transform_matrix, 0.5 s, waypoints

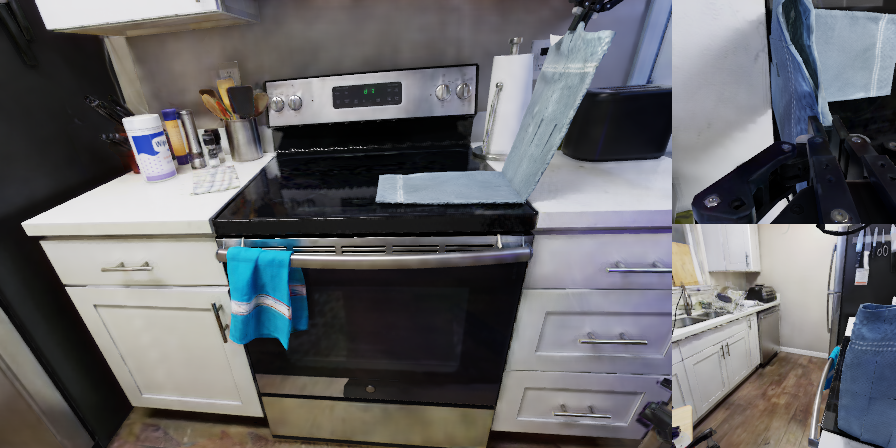R 497 -320 351, 27 20 -94, 76 56 33, 9. Camera 309 572 325, 65 -61 -45, -71 -70 -8
matrix: -0.589 0.763 0.267 0.497 0.808 0.555 0.197 -0.320 0.002 0.332 -0.943 0.351; gripper: 0.009

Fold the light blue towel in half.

matrix: -0.599 0.747 0.291 0.566 0.801 0.556 0.222 -0.285 0.004 0.366 -0.931 0.332; gripper: 0.000
